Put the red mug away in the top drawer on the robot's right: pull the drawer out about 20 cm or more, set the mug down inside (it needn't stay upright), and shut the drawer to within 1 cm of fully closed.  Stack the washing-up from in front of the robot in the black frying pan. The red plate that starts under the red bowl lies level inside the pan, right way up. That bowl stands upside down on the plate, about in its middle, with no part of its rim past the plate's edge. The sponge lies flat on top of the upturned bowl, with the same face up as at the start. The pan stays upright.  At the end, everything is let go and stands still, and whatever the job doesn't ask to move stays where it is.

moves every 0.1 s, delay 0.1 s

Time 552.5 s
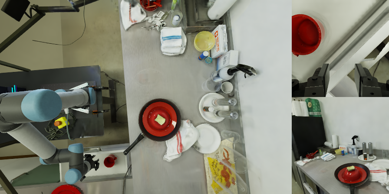C587 R403754151504600492428509569030

R495490511498505499500
hold
hold
hold
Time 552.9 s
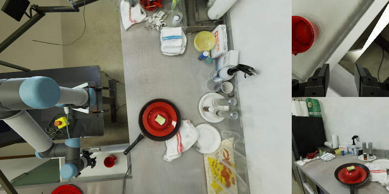C587 R401750155505599489434511574030

hold
R500502501500502500500
R498509503499506499500
R496520505497512499500
R494529509495517498500
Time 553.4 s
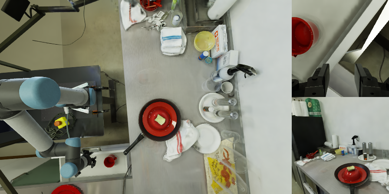C587 R401752156505599488437512577030

R492534513494521497500
R491535518494523496500
R491533522494525496500
R491529525494525496500
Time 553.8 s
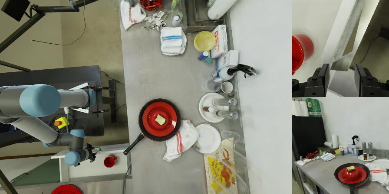C587 R398764161504598479460521589030

R491523525494523495500
R492517524495520495500
R494511519496516496500
R497506513497510498500
